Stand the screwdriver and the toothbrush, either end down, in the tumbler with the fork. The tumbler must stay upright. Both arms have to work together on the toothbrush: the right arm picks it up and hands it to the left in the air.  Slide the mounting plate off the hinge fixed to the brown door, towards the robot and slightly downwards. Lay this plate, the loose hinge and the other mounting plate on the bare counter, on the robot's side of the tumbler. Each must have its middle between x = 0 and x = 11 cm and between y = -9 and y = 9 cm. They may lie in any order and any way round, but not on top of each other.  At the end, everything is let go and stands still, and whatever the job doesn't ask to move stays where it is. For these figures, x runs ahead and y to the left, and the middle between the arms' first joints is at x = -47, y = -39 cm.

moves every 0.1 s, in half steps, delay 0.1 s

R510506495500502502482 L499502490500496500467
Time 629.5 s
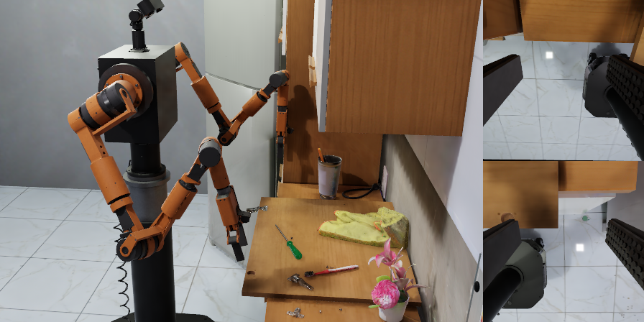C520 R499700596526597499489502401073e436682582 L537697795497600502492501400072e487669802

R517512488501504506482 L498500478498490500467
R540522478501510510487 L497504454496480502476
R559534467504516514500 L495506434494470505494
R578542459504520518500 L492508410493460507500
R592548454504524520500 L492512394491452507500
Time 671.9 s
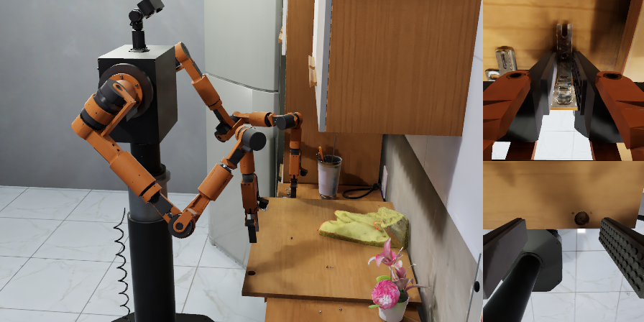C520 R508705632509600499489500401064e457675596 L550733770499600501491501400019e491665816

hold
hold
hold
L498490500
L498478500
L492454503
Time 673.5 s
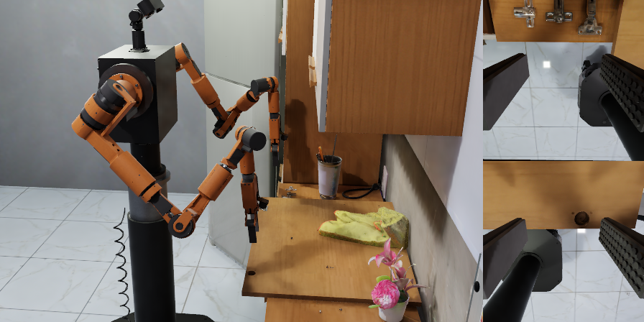C520 R508705632509600499489500401064e457675596 L532701784505600499490500400064e486664830

hold
hold
hold
hold
hold
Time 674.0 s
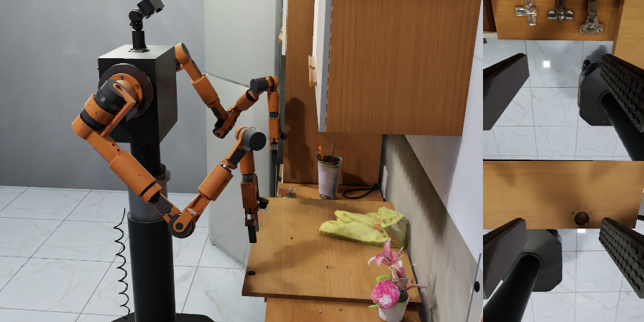C520 R508705632509600499489500401064e457675596 L532700785505600499491500400064e486664830

hold
hold
hold
hold
hold
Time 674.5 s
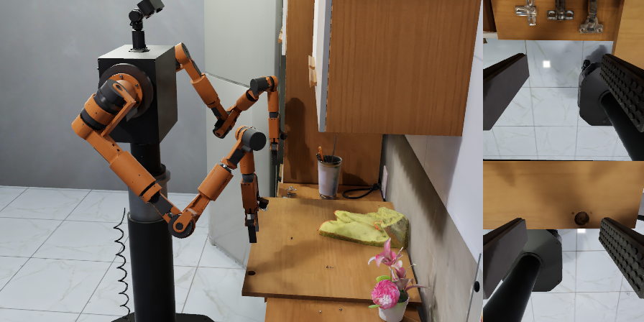C520 R508705632509600499489500401064e457675596 L532700785505600499491500400064e486664830

hold
hold
hold
hold
hold
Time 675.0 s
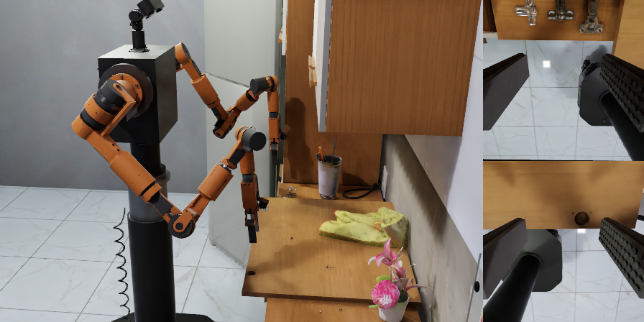C520 R508705632509600499489500401064e457675596 L532700785505600499491500400064e486664830

done
